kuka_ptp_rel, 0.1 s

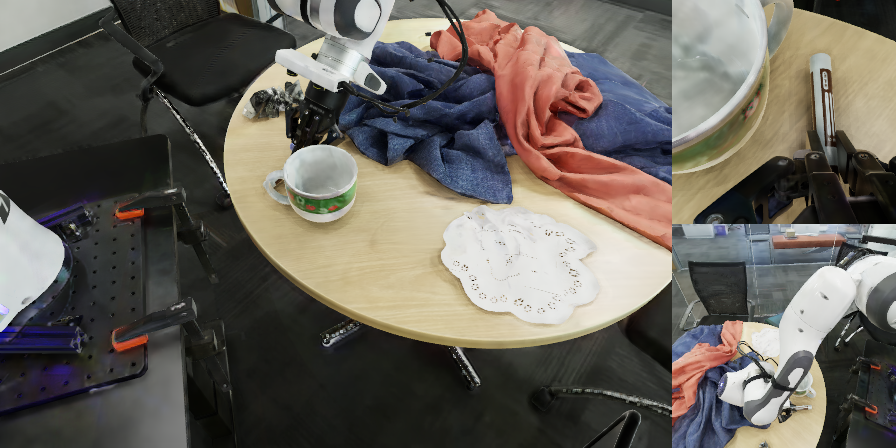R joints 16 58 12 -93 -14 107 3, 420 198 17, -57 -34 -75, -52 86 0, 15. Camera 322 -432 606, 16 61 -78, 96 -29 -2

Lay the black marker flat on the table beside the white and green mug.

PTP_REL {A1 0.04, A2 -0.05, A3 -0.05, A4 -0.03, A5 0.09, A6 0.00, A7 0.02}
GRIP(4.0)
